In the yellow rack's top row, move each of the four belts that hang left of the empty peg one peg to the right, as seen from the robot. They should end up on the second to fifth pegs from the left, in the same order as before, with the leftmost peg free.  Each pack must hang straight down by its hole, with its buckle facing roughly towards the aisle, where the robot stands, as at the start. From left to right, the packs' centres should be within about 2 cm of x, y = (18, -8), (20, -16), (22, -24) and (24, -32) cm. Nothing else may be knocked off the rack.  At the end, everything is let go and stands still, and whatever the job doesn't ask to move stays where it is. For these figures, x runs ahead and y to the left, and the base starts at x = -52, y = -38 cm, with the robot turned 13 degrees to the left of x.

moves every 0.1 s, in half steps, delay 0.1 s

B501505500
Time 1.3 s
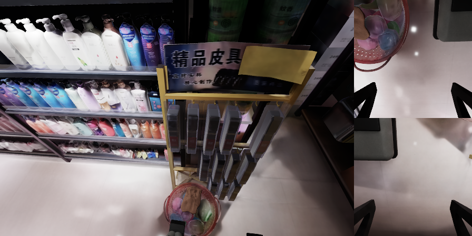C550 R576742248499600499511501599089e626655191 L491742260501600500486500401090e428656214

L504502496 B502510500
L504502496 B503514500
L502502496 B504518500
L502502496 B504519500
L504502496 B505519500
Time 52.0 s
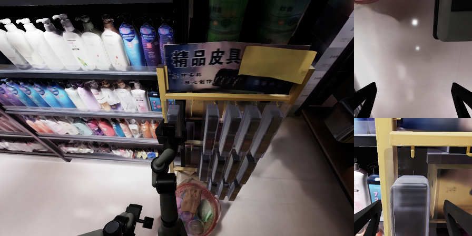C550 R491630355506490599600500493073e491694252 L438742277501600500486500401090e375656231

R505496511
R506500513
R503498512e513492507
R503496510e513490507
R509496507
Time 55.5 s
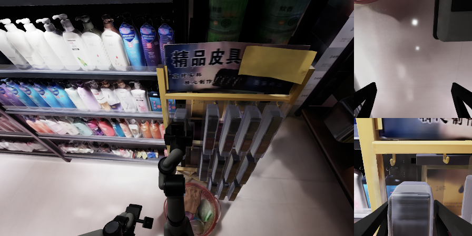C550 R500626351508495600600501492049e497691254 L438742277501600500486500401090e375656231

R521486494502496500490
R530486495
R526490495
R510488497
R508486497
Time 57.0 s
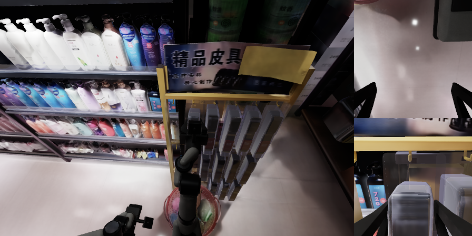C550 R512627352508496600600501492049e503692255 L438742277501600500486500401090e375656231

R490488497
R490488497
R490490497
R494492499
R496494498
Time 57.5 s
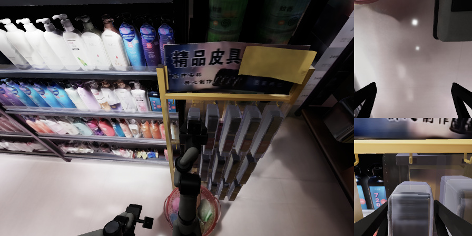C550 R512626352508495600600501492049e503692255 L438742277501600500486500401090e375656231

hold
hold
hold
R496500500500500500506
R494498501
R496498502
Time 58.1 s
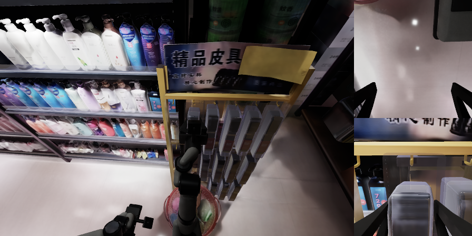C550 R511626352507495600600501493049e503692255 L438742277501600500486500401090e375656231

R495498507
R497500510
R499504512
R502508514
R506510513
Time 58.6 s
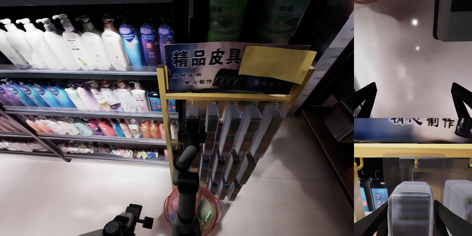C550 R510625354506494600600500494049e502691255 L438742277501600500486500401090e375656231

R507508509
R505508507
R505510507e510502501
R505510507e510502501
R505514509500500498500
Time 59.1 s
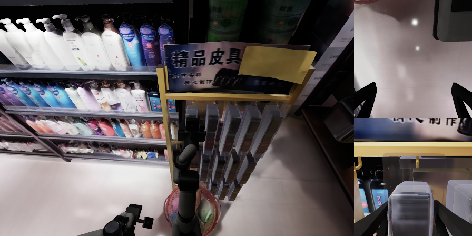C550 R510626355506494600600501494049e503691255 L438742277501600500486500401090e375656231

R505514507502500500500
R505516507
R507516505
R504510504
R504508502
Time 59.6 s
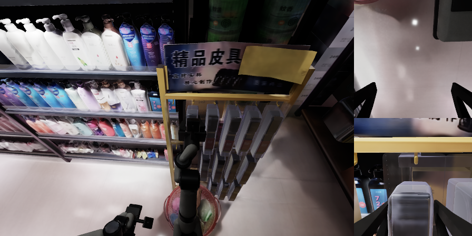C550 R510628357506493600600501494049e504692255 L438742277501600500486500401090e375656231

R504508502
R504508502
R504506502
R504504502
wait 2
R500502500502500500516
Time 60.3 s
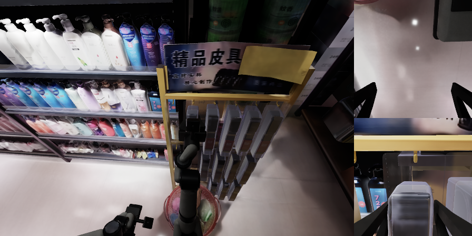C550 R511628357506493600600501494049e504692255 L438742277501600500486500401090e375656231

R500502500502500500516
R502504500500502500511
R500506502
R500506502
R500504500
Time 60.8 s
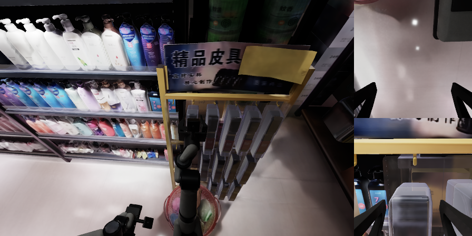C550 R511627357506491599600501494063e504693255 L438742277501600500486500401090e375656231

R498504486
R497502472
R499500454
R502502445
R502502443
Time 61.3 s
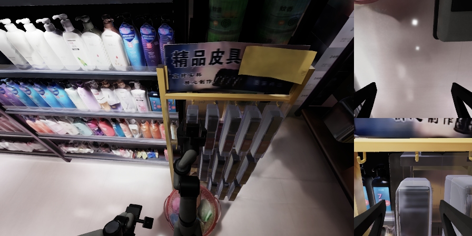C550 R510627350506491599600501494063e504695254 L438742277501600500486500401090e375656231

R502502449502500500500
R501502458
R502506468
R501504476
R502502480
